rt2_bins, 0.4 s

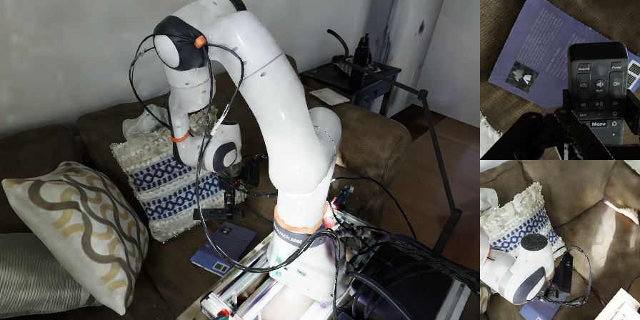R 82 319 332, -7 -10 -99, -75 -65 12, 46. Camera -522 -296 1158, 60 56 -57, 69 -73 0

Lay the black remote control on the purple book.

0 127 120 93 127 128 148 238
